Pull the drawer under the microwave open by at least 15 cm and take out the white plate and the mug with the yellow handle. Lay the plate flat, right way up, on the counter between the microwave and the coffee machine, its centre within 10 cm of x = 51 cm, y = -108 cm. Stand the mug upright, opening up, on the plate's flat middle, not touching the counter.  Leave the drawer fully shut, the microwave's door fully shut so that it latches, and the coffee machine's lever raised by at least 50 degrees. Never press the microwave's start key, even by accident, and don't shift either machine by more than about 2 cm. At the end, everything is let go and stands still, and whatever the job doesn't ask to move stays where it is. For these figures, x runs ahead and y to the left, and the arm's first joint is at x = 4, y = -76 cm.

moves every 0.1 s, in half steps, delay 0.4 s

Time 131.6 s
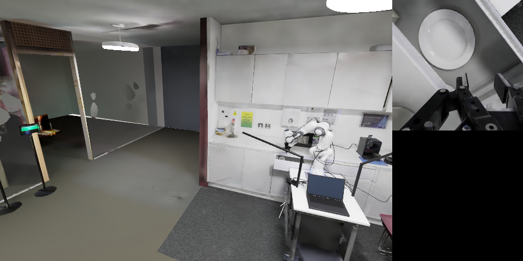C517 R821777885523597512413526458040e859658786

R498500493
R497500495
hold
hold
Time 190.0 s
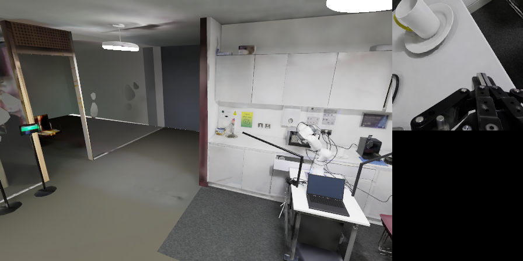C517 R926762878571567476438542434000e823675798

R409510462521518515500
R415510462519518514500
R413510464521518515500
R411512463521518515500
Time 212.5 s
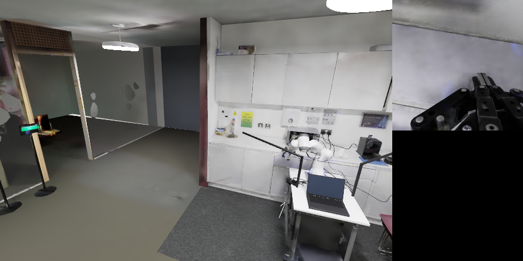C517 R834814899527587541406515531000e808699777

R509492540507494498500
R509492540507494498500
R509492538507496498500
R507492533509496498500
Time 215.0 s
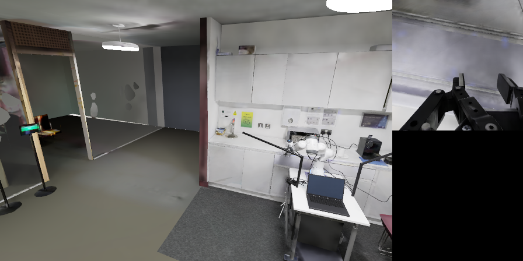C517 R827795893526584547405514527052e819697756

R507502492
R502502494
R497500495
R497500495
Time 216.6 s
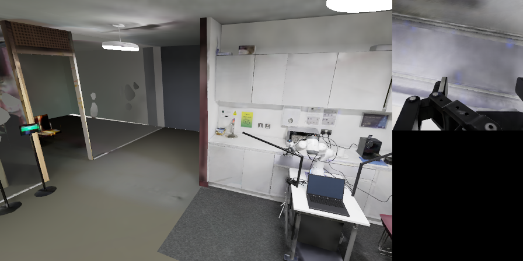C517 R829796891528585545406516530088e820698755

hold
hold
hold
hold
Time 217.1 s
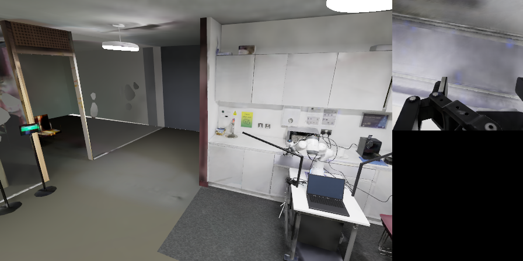C517 R829796891528585545406516530088e820698755

done
